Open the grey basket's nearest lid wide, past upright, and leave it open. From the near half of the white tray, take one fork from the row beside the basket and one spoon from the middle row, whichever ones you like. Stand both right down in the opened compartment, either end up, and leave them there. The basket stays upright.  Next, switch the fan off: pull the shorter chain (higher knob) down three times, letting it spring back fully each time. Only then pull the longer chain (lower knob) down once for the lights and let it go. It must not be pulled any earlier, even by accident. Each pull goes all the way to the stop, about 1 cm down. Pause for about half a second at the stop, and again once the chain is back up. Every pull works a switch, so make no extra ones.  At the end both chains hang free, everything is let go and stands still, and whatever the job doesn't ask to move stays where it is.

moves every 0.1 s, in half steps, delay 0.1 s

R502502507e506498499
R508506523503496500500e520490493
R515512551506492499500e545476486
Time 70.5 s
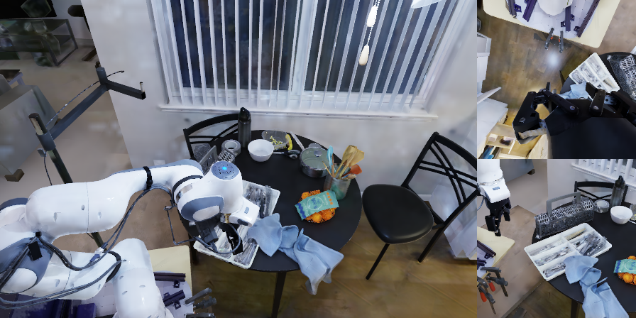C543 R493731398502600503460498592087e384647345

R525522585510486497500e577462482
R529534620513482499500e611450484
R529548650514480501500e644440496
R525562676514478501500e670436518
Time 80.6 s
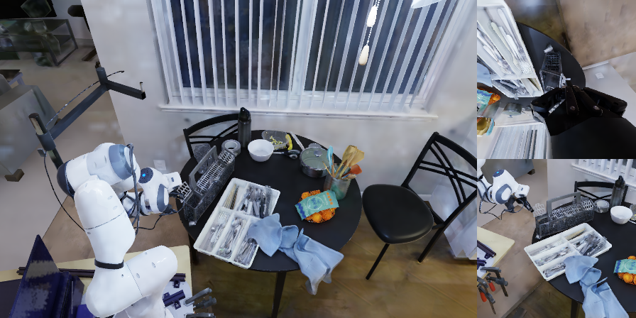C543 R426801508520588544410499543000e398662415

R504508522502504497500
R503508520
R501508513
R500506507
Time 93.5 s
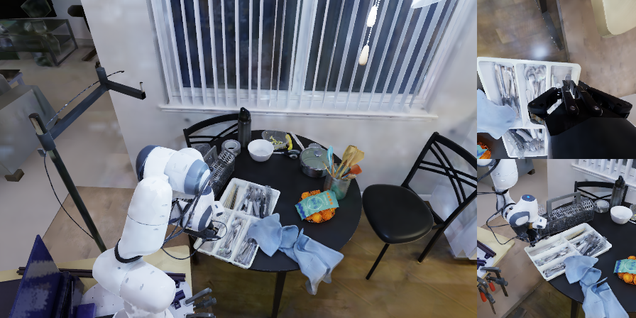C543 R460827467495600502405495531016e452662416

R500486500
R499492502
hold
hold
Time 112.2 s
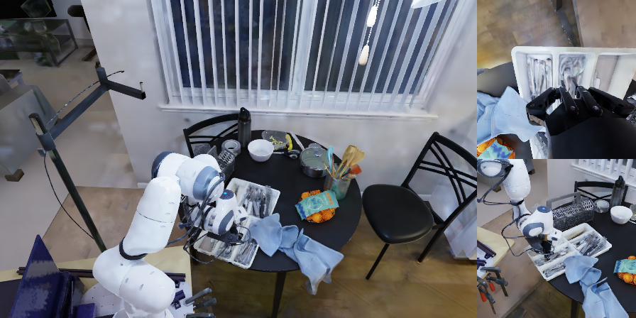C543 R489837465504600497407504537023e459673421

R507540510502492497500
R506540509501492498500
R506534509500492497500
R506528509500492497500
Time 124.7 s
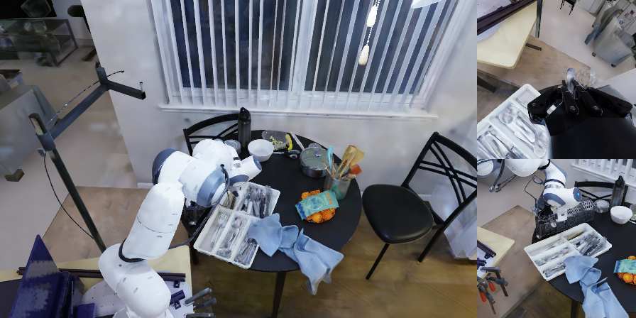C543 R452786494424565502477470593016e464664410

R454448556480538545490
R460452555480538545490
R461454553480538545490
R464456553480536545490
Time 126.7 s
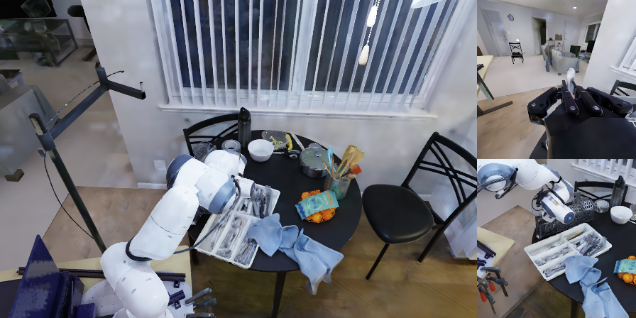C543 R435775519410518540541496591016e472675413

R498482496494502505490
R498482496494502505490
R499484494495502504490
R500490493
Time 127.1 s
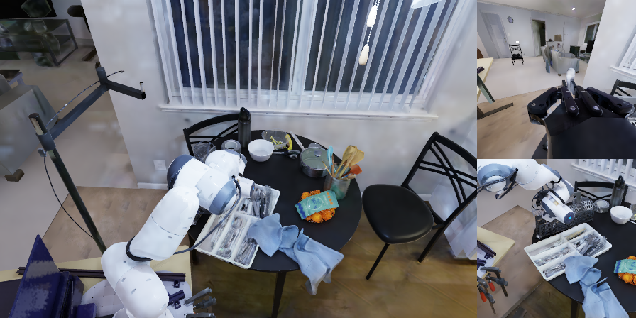C543 R435774519410517541541499591016e472675413

R499494492
R498496493
R496498495
R498498496
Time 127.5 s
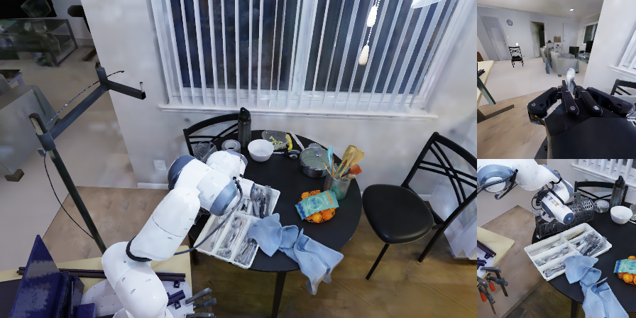C543 R435773519410516541542500591016e473674412

hold
hold
hold
hold
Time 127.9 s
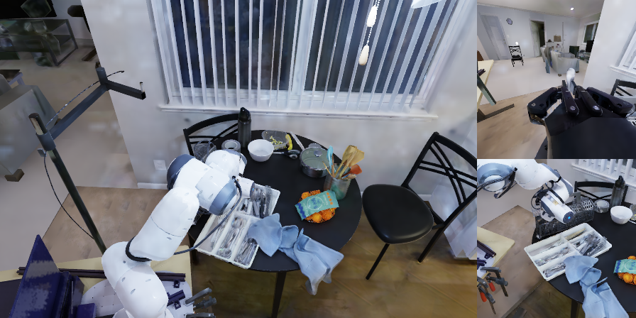C543 R434773518411517541542500591016e472673412

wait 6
R500530500
R500556500
R500584500
R502602501
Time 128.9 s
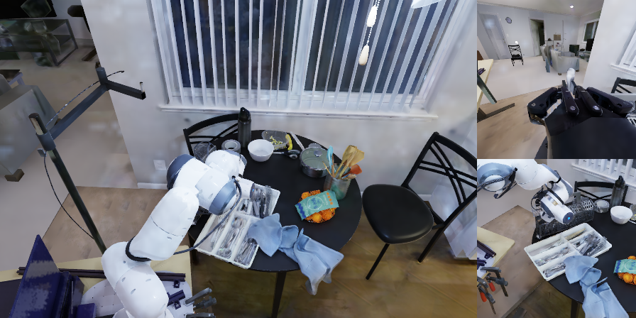C543 R435776517411519541542501591016e472674412

R505612504
R509614504506498502490
R510602507508498503490
R510590510508498503490
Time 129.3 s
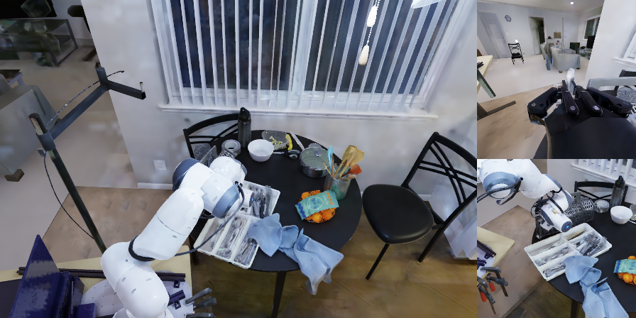C543 R435790515411519541542503591016e475682416

R509576511506498502490
R508564513506498502490
R506552512507498500490
R505540511507498500490
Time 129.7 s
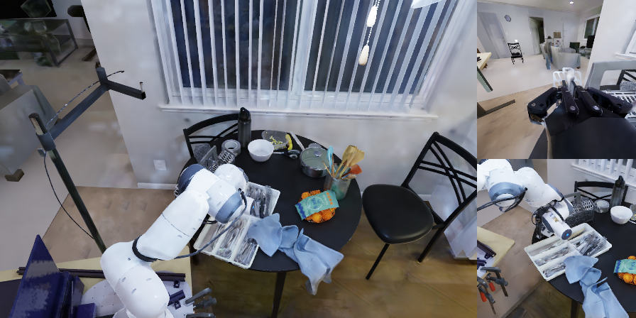C543 R436801515411519541542503591016e477691418

R503534510507498500490
R503532510507498500490
R501530508506498502490
R501532508506498502490
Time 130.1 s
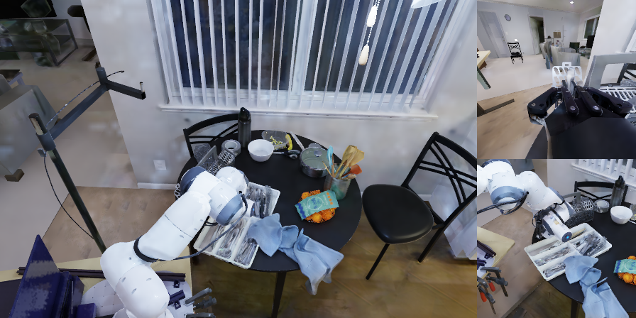C543 R436804515411519541542502591016e477695419

R501532508506498502490
R501530508507498500490
R501524508507498500490
R501518508506498499490
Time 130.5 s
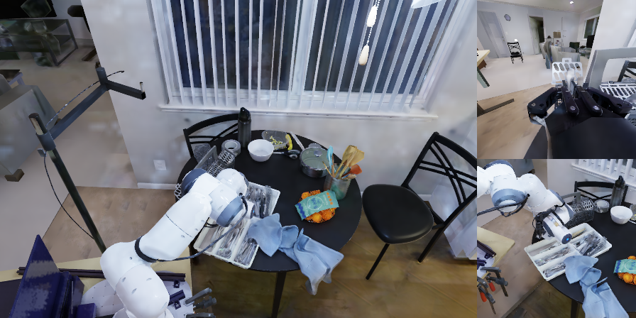C543 R436807515411518541543502590016e478697420

R500512507
R500510507
R500510507
R500510507
R500510507
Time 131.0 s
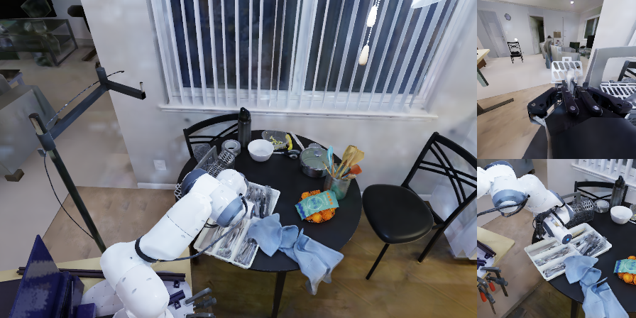C543 R436808515411519541542502591016e478698420

R499508504
R500506503
hold
hold
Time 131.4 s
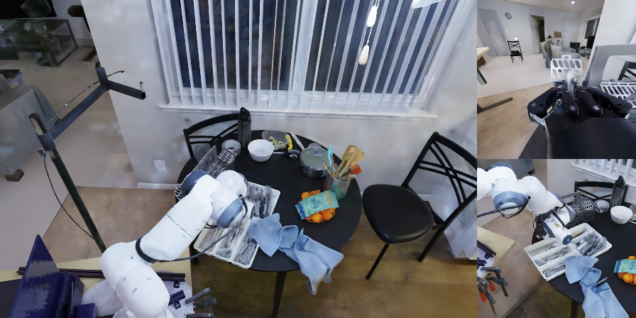C543 R436810516411519541542500591016e478700420

R500494500
R498494499
R498494499
R498494499
R498494499
R500496497
R500496497
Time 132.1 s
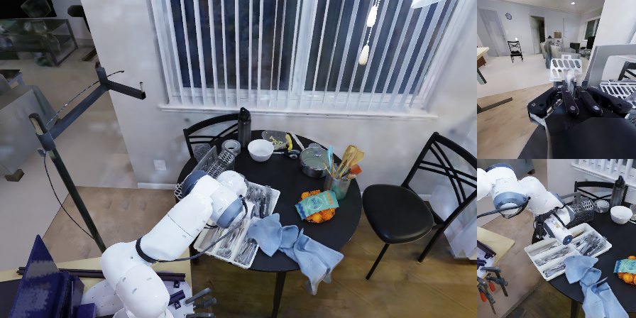C543 R436810516411518541542500591016e478700420

hold
hold
R501498498499500502514
R501498498499500502512
R501498498499500502512
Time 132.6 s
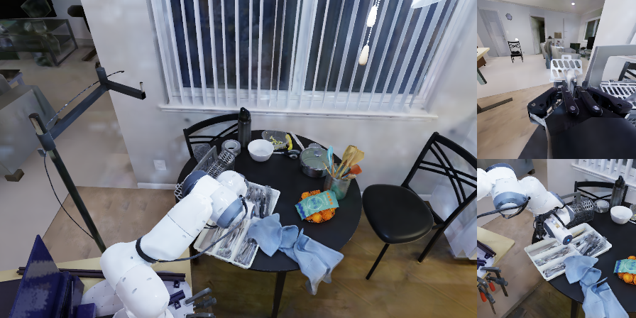C543 R436810516410518541542500591020e478700420

R501500498500500500505
hold
hold
hold
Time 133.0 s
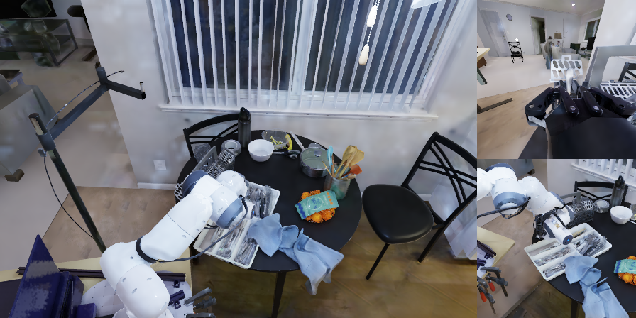C543 R436809516410517541541500591028e478700420

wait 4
R524488488
R549478476
R551476478
R563464471498502499500
R566456467495502496500
R561436463487504483507
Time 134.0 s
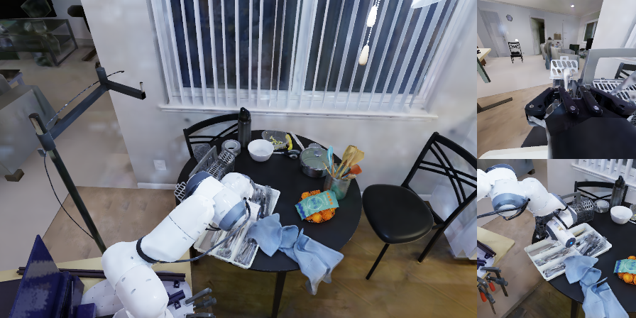C543 R444807513411517542542499591028e481698417

R555420461480508470507
R548404458472512460512
R540396455468514452506
R536392450466514448511
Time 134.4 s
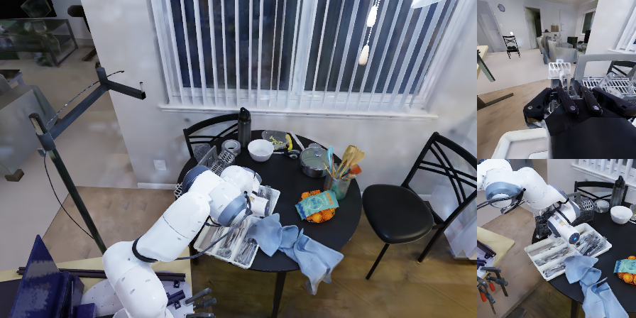C543 R455797510415528544546501589039e479685413

R534396446467516446506
R535400441467516446512
R538404441467518446508
R539406439467518446512
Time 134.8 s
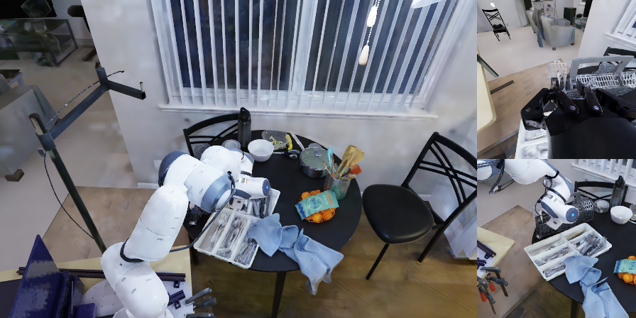C543 R462782506427553543552502586051e466662405

R541406441469518448506
R541406441476506451506
R541406441484492454500
R542410442489480455500
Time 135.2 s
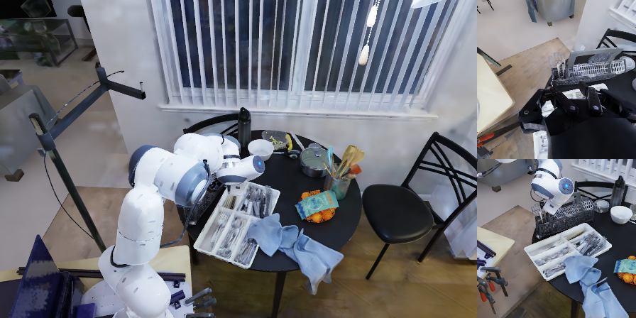C543 R468769499444575536555500584060e452648396

R546414444492474457500
R541414443492472460500
R538412444493468463500
R537410443493468463500
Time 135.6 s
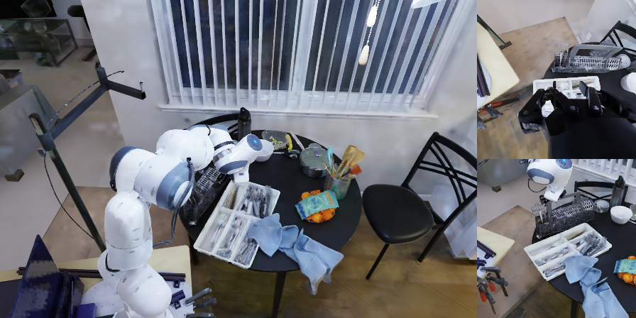C543 R477756492459587526542493591060e445641387

R537410445493466463500
R536408450493466463500
R535406451493464463500
R536406454494464461500
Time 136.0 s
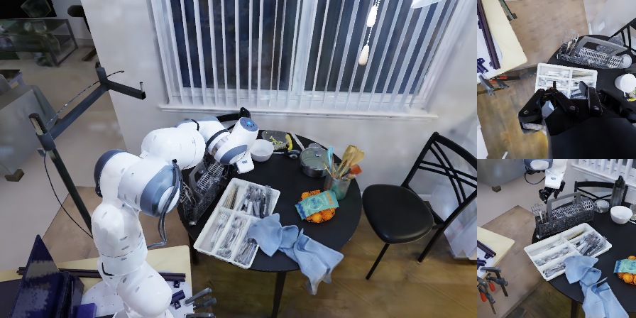C543 R484744483474595515524491597060e438637380

R537404455495462462500
R537404455494460464500
R537404455494460464500
R535404459494460464500
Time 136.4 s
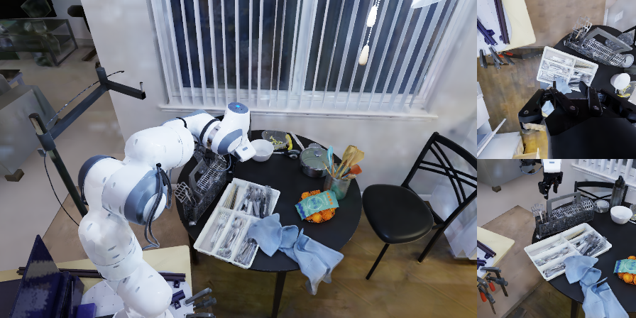C543 R491731475492599508506493600060e432635372

R532404459494458464500
R528400461494460464500
R527396460494464464500
R527384456498478459505
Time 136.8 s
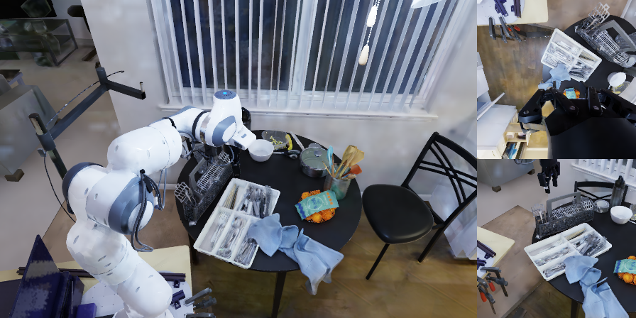C543 R498717469511599504487498599060e427634365

R525374452500490456505
R520364448504500454509
R513360448506506450505
R508360449506508450509
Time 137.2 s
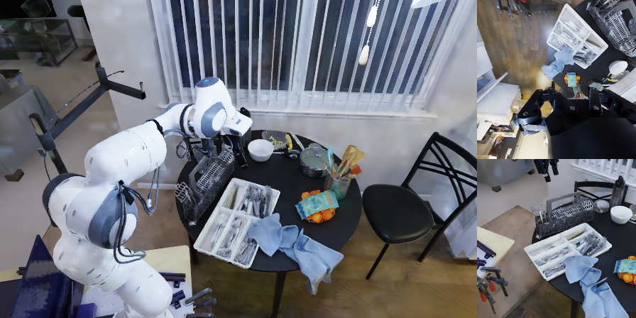C543 R505698462534594504483502599068e420634356

R506362448508510449500
R508364449506510450509
R510364448506512450500
R512364449506512450508
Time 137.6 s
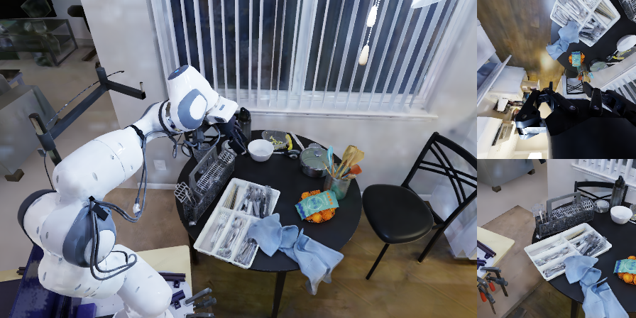C543 R508675455558581505489502599078e411636347

R513364452506512450500
R510364455505510449507
R508366461505508449500
R506368468503502448500
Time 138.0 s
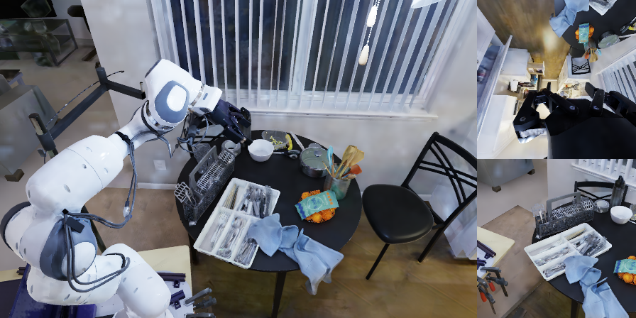C543 R510654446578563502497501600086e403639342

R506372472503498448500
R505376476502496447500
R505380476502496447500
R502384477502496447500
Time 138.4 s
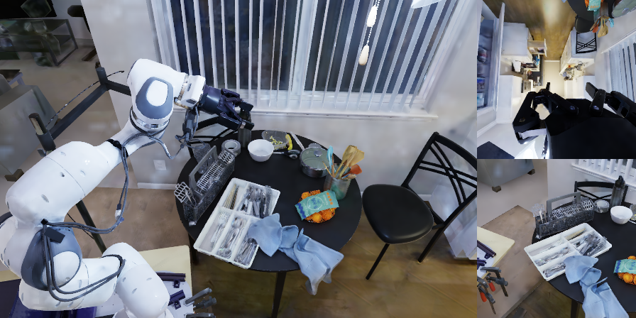C543 R512633440592540500500500600087e396642339

R499384477500496446500
R499384477499494447500
R499386477499494447500
R499386477499494447500
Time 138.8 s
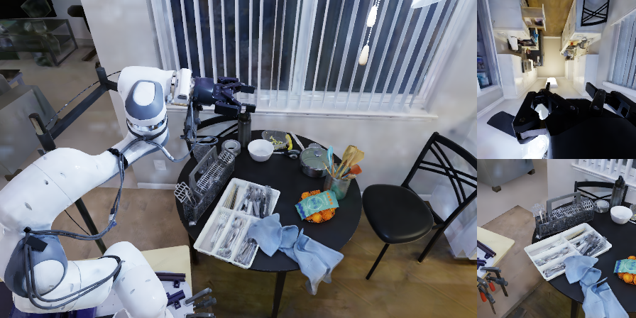C543 R513614435599512500500499600087e390645338

R499386477499496447500
R499424487499496464500
R500462497499494482500
R499490509498494493500
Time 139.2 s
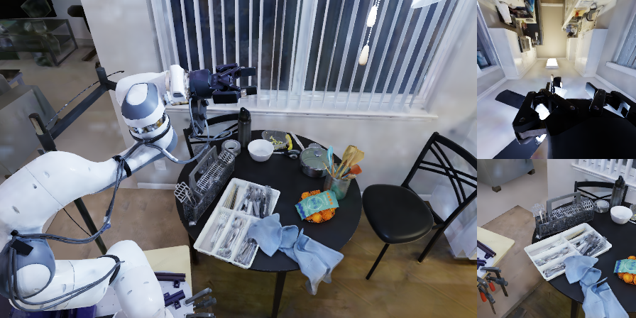C543 R513597430599488499501499600087e385647340

R499500514497494498500
R499504514497494500500
R501504516497494500500
R502504511
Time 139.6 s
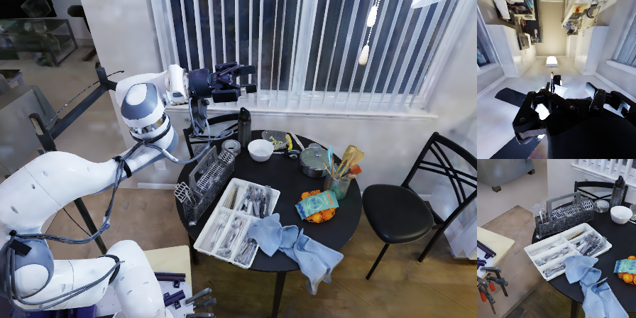C543 R513596430599486500500499600087e384648340

R502504507
hold
hold
hold
